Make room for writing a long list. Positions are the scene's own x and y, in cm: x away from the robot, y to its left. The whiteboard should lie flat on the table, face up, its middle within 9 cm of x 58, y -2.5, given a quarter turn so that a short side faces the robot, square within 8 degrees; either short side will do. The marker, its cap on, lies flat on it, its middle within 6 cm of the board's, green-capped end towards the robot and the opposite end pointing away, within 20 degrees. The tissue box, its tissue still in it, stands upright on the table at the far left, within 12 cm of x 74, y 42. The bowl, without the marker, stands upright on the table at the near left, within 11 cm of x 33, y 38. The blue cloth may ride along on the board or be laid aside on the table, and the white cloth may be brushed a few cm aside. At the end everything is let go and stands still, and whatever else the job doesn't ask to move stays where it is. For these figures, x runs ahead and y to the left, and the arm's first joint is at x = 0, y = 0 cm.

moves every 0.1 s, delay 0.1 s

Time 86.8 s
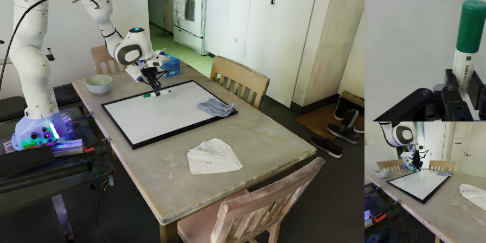C533 R472686593521597512451500587017e394540547

R531522494502496497490
R527526497501497497490
R524529498501498498490
R523531498
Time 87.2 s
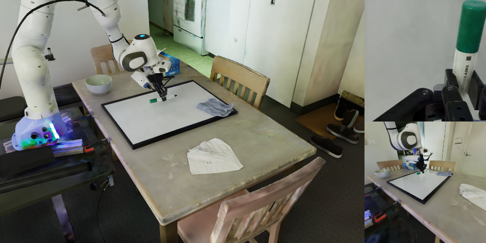C533 R478692591522597513450500587017e401545547

R519528499
R516523500501498498490
R512519501501498497490
R510516501501498497490
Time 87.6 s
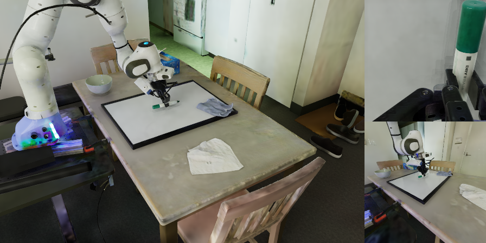C533 R481700590521597513450499587017e407550549

R509511501501498497490
R509506501500498498490
R509504500
R508504499
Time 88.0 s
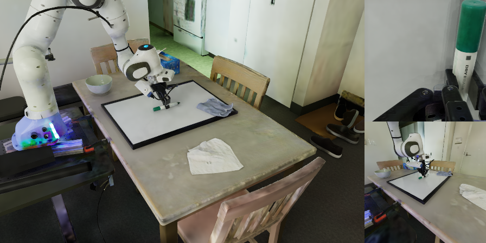C533 R481701591522596514450499587017e408552550

R507504499500498499525
R506504498500498499525
R506503498500498499525
R504503498500499499516
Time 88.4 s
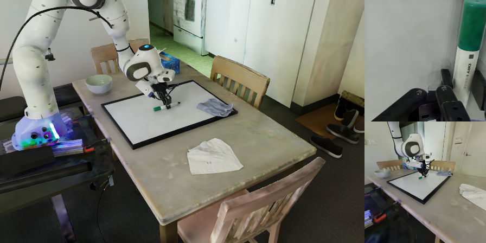C533 R483702591523596514449500586039e409552550

R502503499500499499508
hold
hold
hold
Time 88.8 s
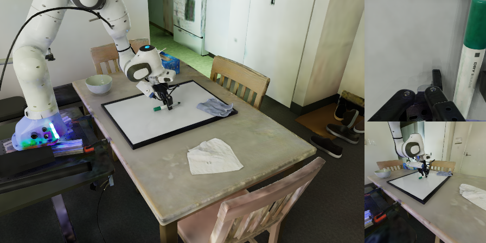C533 R483702590523596514448500586043e409553550

hold
R499502500
R499502500
R499502500
R495487497
R491472495
R487454492500500500516
R482436490500500501516
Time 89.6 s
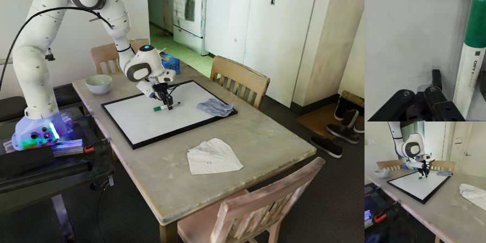C533 R483699591525596515448500586051e406549548

R478426487499500501532
R474422485499500502523
R474432484499500502529
R475443484499501502523
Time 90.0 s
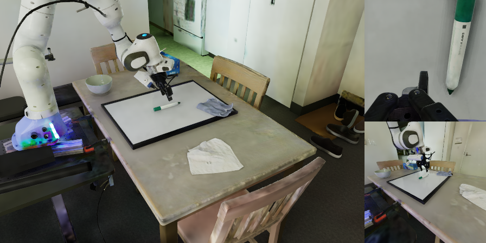C533 R481683590524596515448500585075e398542544

R478462486499501501513
R482476489
R485485491
R487489492
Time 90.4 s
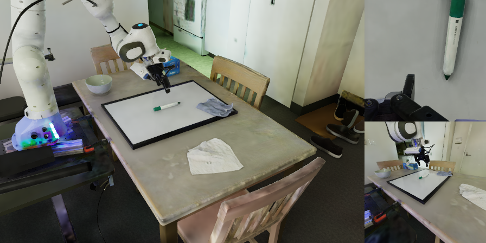C533 R479676588525596515448500585088e391537540

R490489493
R491488494
R492488495
R494490496
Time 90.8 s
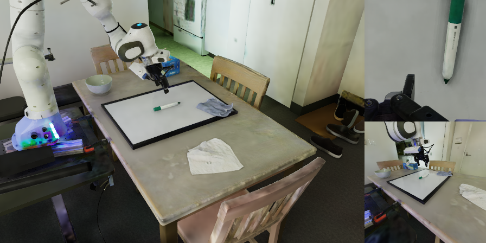C533 R477675587524596515448500585088e389536539

R496493497
R499498498
hold
R502503499
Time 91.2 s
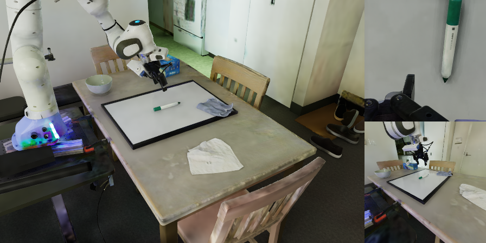C533 R475673586524596514449500586088e386534538

R502503500
R502503501
R502503502
R502502502
R502502502
R502502502
R502502502
R503501502
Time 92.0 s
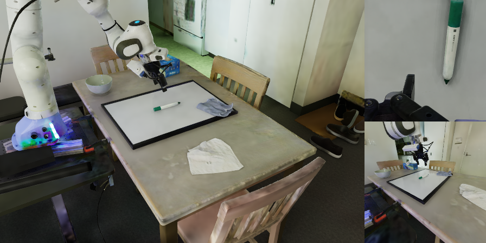C533 R475673586523596514449500586088e387534538

R503501502
R503500502
R503500502
R502500502
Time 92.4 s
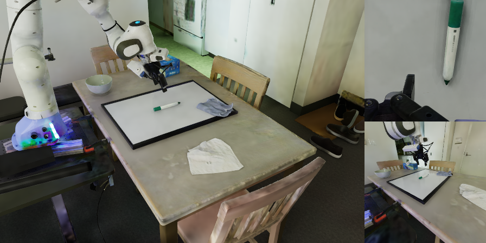C533 R476674586523596514449500586088e387535538

R502500501
R501500501
hold
hold
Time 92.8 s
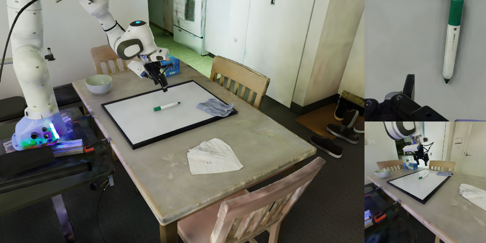C533 R476674586523596514449500586088e387535538

hold
hold
hold
hold
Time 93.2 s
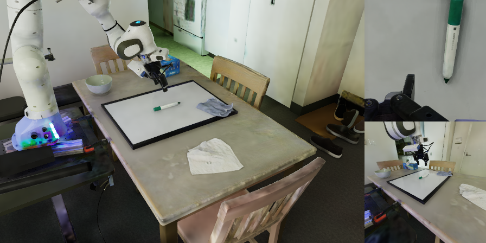C533 R476674586524596514449500586088e387535538

hold
hold
hold
hold
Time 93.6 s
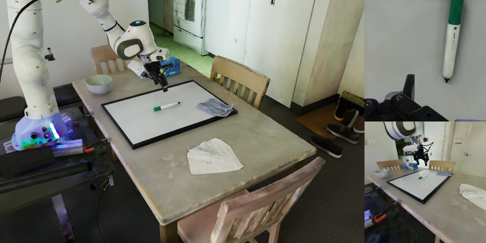C533 R476674586524596514449500586088e387535538

hold
hold
hold
hold
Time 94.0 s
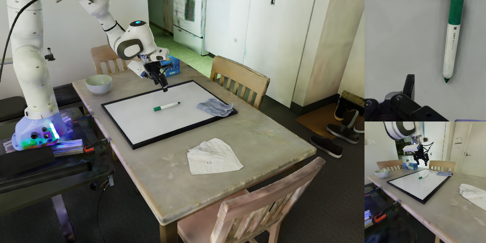C533 R476674586524596514449500586088e387535538

done
